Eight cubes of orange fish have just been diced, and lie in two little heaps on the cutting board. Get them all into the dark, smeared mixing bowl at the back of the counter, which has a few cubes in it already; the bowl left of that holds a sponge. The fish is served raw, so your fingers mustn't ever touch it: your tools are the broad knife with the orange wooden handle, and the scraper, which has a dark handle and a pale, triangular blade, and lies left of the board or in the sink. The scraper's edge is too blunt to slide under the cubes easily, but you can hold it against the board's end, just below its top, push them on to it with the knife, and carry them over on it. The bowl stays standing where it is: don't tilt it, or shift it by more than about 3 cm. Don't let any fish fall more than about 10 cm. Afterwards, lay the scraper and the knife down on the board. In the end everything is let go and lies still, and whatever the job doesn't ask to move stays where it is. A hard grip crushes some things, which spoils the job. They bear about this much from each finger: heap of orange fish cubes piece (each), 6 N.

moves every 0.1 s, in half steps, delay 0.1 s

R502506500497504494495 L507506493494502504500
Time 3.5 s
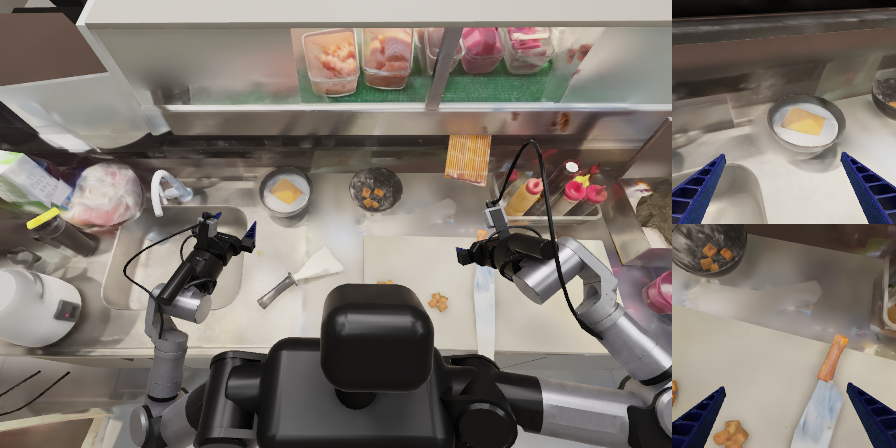C564 R584720344486580559597499526104e625665250 L426724367527527592596499472104e399729244

R506512499495508488495 L515514485489506507500
R502510498495504490500 L513510487493506507500
R502510500495506490489 L511510487491506507490
R506512499495508488489 L515516483489506507490
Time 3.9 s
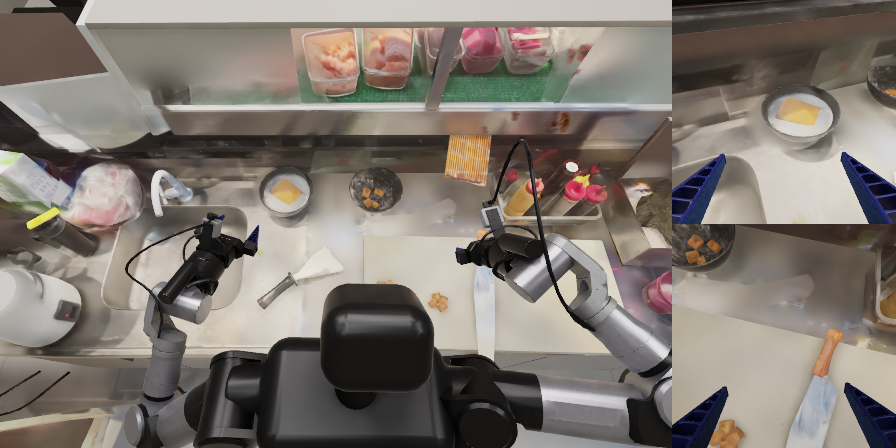C564 R585722344493582557598493521097e625662254 L428726365529534590595501469102e397727244

R504514498493508487494 L517514483489506509494
R504512500495508488500 L515514485489506507500
R504512500495506488489 L517512485489506507492
R506516497493508489489 L519514482489508507492
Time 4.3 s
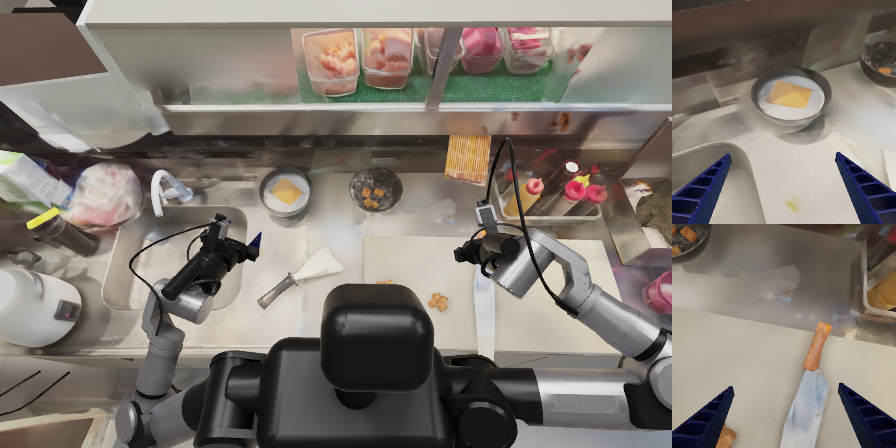C564 R586724345504584554598486515087e623658260 L431729362530543585594504465093e394724246

R506516497493508489494 L521514482489508509500
R506514497493508487500 L517516483487508509500
R506514499493508487489 L519514482487508509493
R506514499493508487489 L519516482487506509493
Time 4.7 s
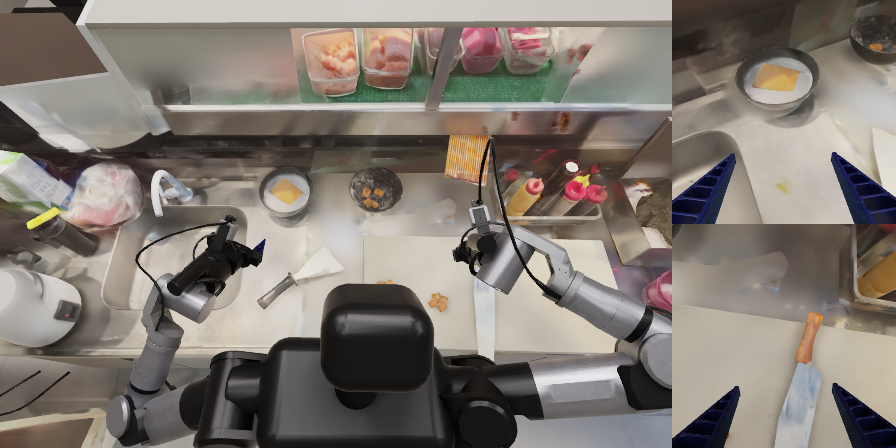C564 R587727344515586549597478510077e621654268 L435733358532552579591506459085e391720248

R508514499493510487493 L520516480489508509500
R508514501495510488500 L516514481489508509500
R508514501495510488489 L516516481487508507493
R508514499493510487490 L519514482487508507493
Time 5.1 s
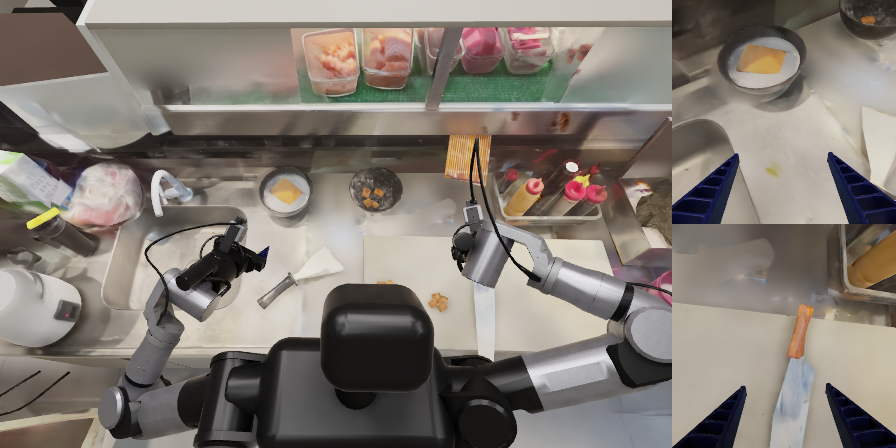C564 R588730344525586544595470504066e616650276 L438736354532561572589507454079e388716252

R508514499493510487494 L519516482487506509500
R508514499493508487500 L519514482489506509500
R508514499493508487489 L519514482489508509493
R508512499495510486489 L518516480487508509493
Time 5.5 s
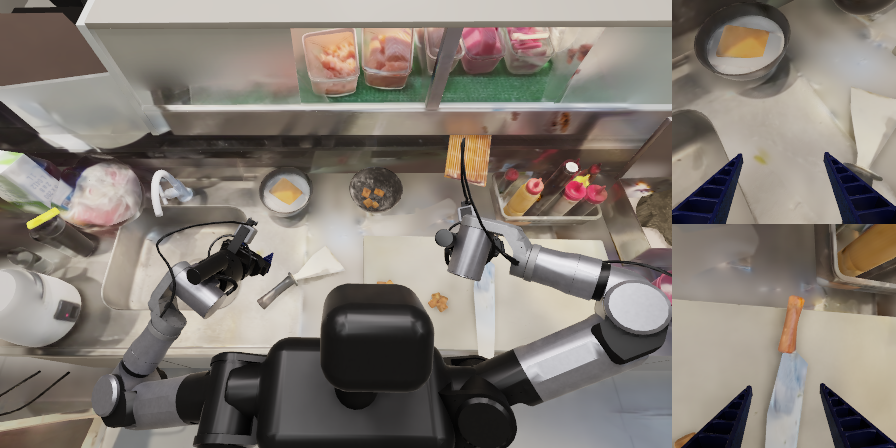C564 R589732344536585538592461500057e611648285 L442739350531569565586508449072e386712257

R508514499493510487494 L516516481487508509500
R508514499493510487500 L517514483487508509500
R508512499495510488489 L517516483487506507493
R508512499493510489489 L517516483489506507493
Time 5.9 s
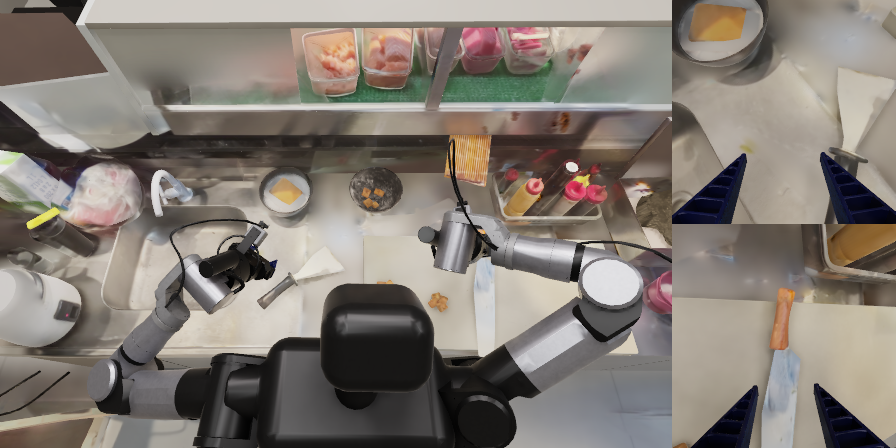C564 R591735344547583532588452495046e604647293 L445742346530577556582508444066e384708264

R508514499493510487494 L516516481487508509500
R508514499495510486500 L516514481487508509500
R508514499495510488489 L517514483489508509492
R508516499493508489489 L517516483489508509492
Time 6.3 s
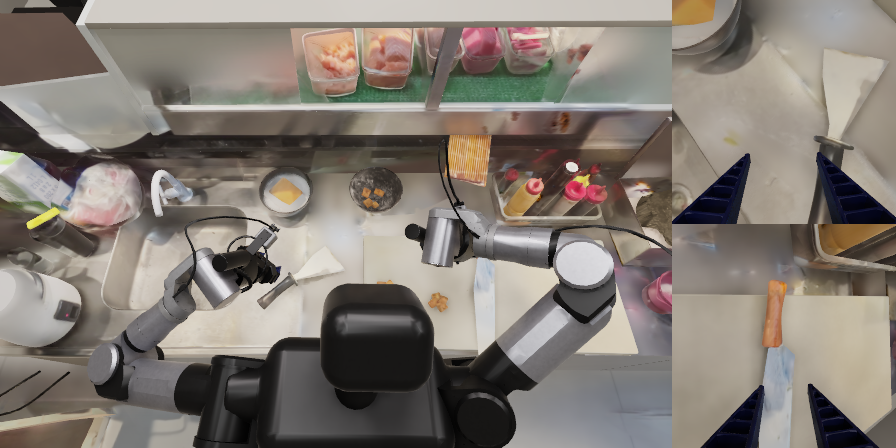C564 R592738344556579525583444492036e598648301 L449746342528584547579508439059e384705271

R508516499493508489494 L517516483487506509500
R508516499495510488500 L515516483487506509500
R508518499497508490500 L515516485489506507495
R508520499495506492500 L515518485490506505495
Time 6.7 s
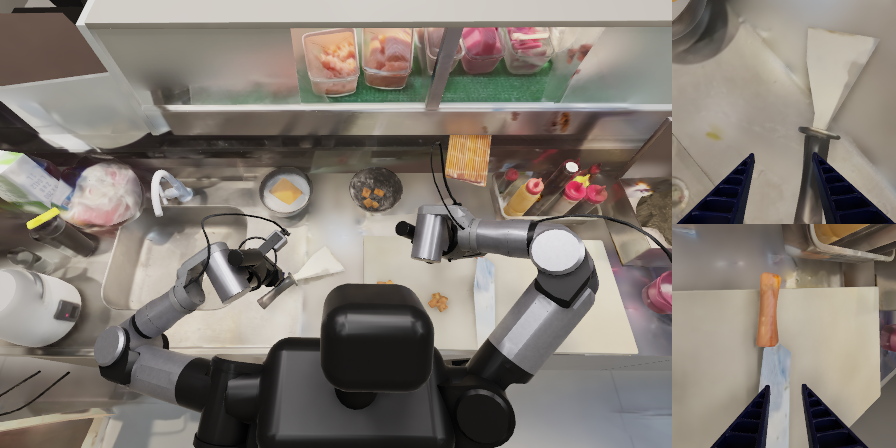C564 R593741344563575519578438489029e592650306 L452749339524589538575507435052e386703278

R508520499495506492500 L513518487491506507500
R508518499497504492500 L511516487491504507500e506486526
R506514499497504494500 L509512491492504505500e502482520
R506514499e483504510 L505512494494504503500
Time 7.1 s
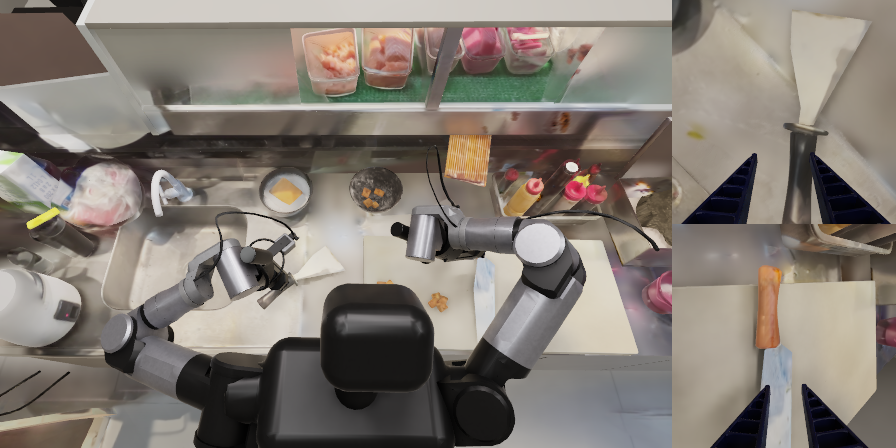C564 R594745344567573515574434488029e588653310 L454752336522593531573506431049e388703283

R506514499498502496500e485504509 L505512494496502502500
R504512502 L507512493496502502500
R504514502500502498500 L505512494496502502500
R504512502500504498500 L504510496496502502500e501484510
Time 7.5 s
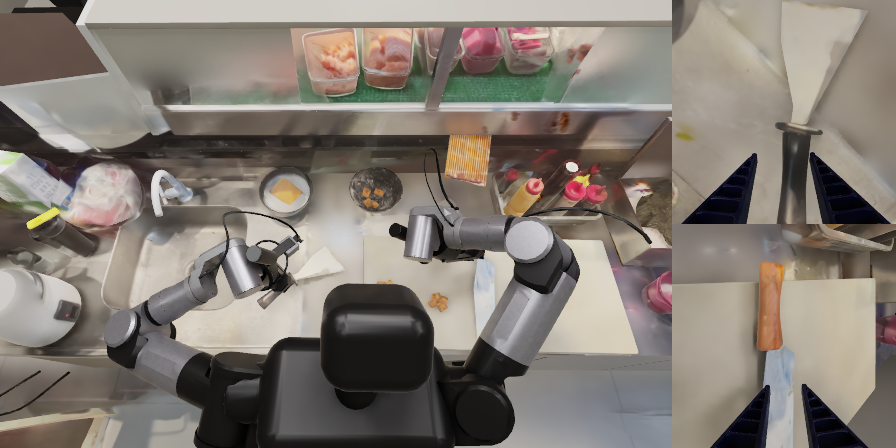C564 R595747344569571513573432488029e586654312 L456755335521594528571505430049e389702285

R502512500 L504510496496502504500e499480510
R502510500 L502508498
R504510500500502498500 L502508496498500502500
R502508502 L502506498
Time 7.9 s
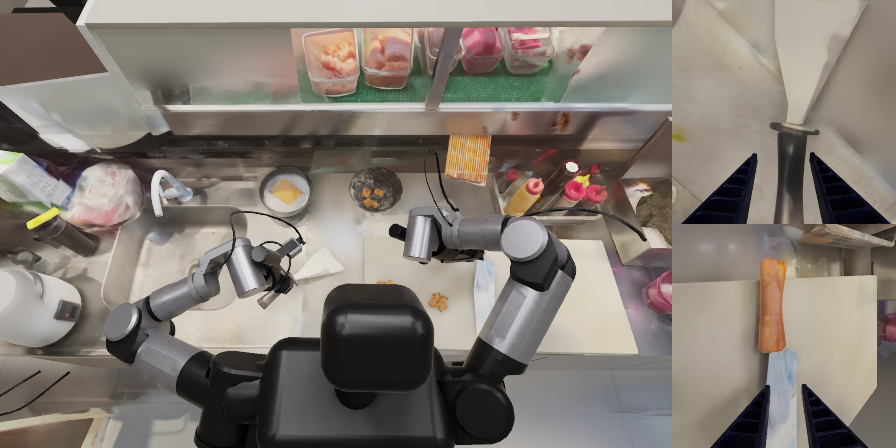C564 R596749344570571512572431487029e585656313 L456757334519595525570505429049e389701287

R502508502 L502506498498502500500
R502508500500500498500 L502506498
R502508500 L504508496496500502500e501488508
R502508500498502498500 L504508496e501488510
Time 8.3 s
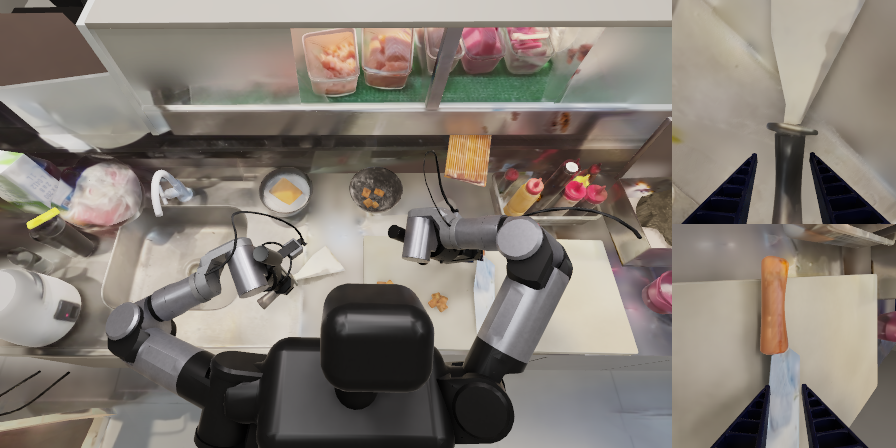C564 R596751344571570511571431487029e584657314 L457758333519595524570504428049e390701287

R502508502 L502506500
R502508500 L502508498498502500500
R502508500 L504508498
R502508502500500498500 L504508498498502502500
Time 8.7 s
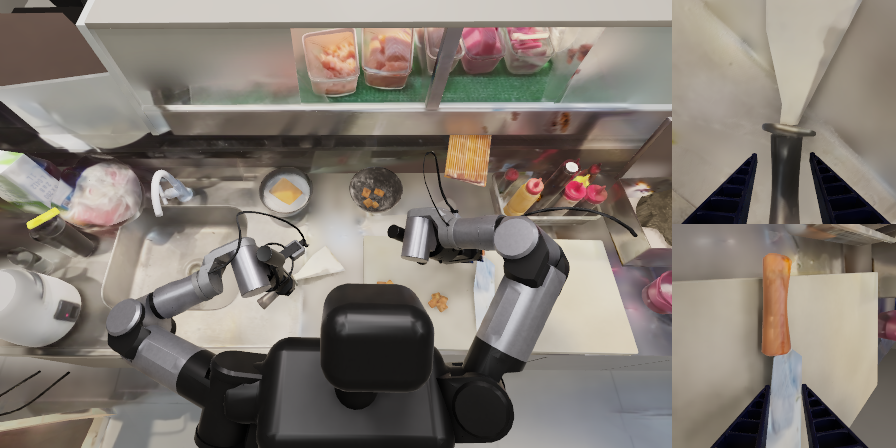C564 R596752344571570510570430487029e584658315 L457759332518596523569504428049e390700289

R502508502e504516504 L502506498
R502504500e506514501 Le498490504
Le498490502
hold
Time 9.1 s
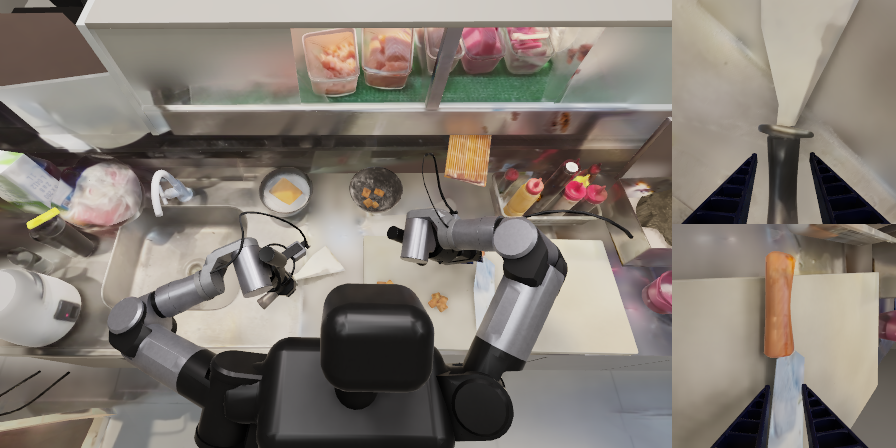C564 R597754344572569510570429487029e584660315 L457760332517596522569504427049e390700289

hold
hold
R504504500 L500504500
R508506501 L500508498498502500500
R510508501 L500510498498504500500
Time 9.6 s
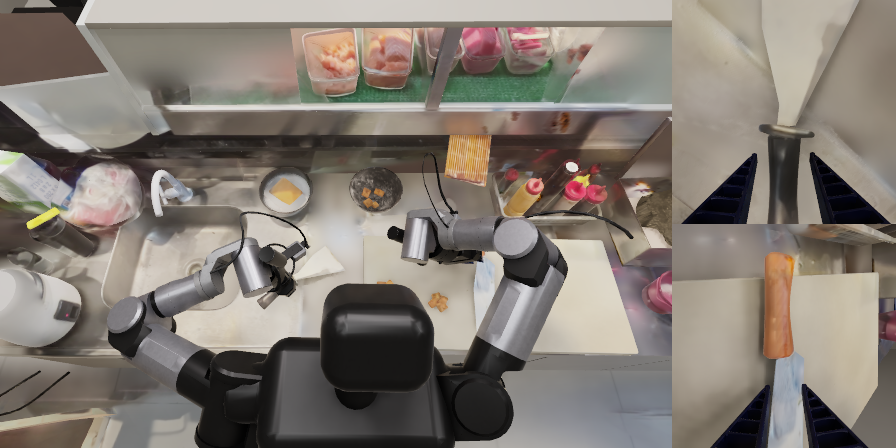C564 R597754344572569510570429487029e584660315 L457761332517596522568504427049e390700289

R508508499 L498508500
R506508499 L498508500
R506506501 L500510500
R506506501 L500510500
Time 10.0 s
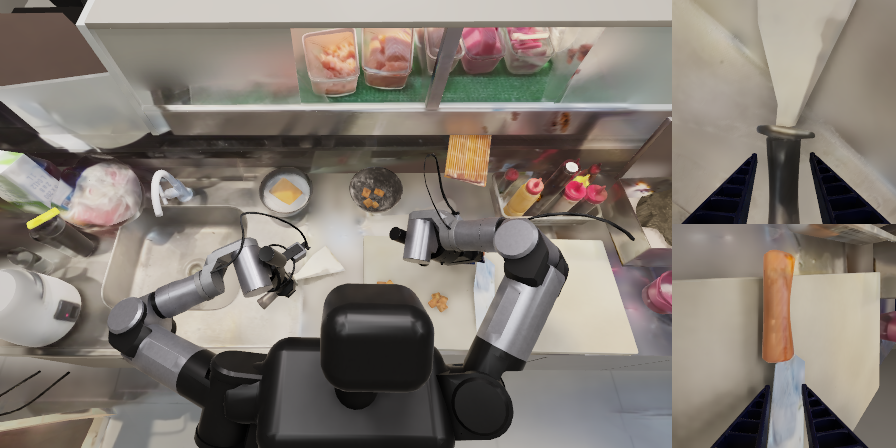C564 R599755344572569510570429487029e585661315 L457762332518596521567504426049e390700289

R506506501 L500508500
R506508499 L500508500
R508508499 L500508500
R506506499 L500506500
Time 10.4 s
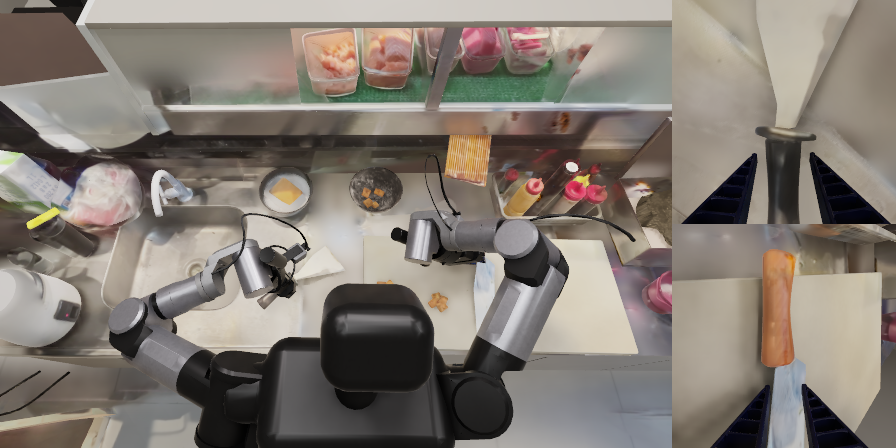C564 R600756344572569510570429487029e585662315 L457764332518596521567504426049e390701289

R506504501 L500506502
R506506501e510512499 L500508500
R506506501e510514499 L500508500
R504506500 L500508500
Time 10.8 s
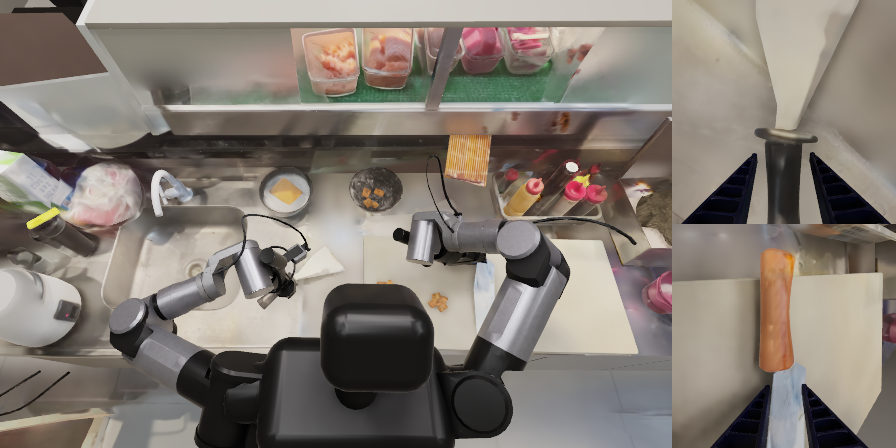C564 R601757344572569510570429487029e587663315 L457765332518596521567504426049e390702288

R504506502 L500508500
R504504500 L500506500
hold
hold
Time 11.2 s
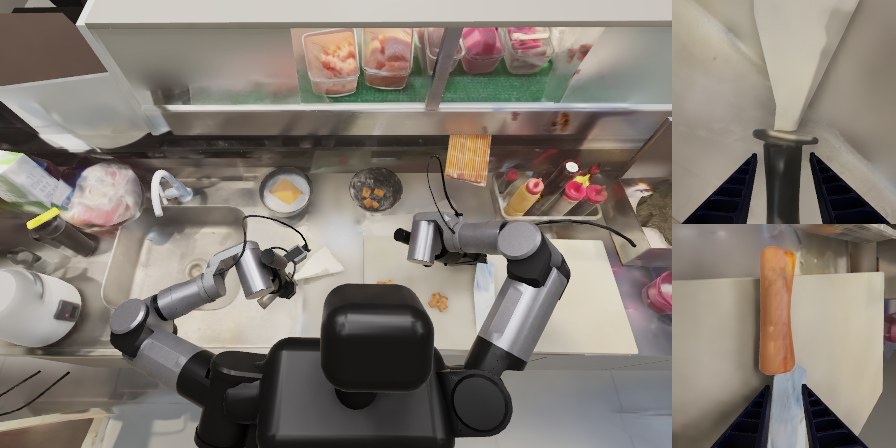C564 R602758344572569510570429487029e587664315 L457766332518596521567504426049e390702288

R500502500500502500472 L500500500502502500460
R500502500500502500472 L500500500502502500460
R500500500500500500485 L500500500500500500465
R498502500500500500493 L500500502500500500470
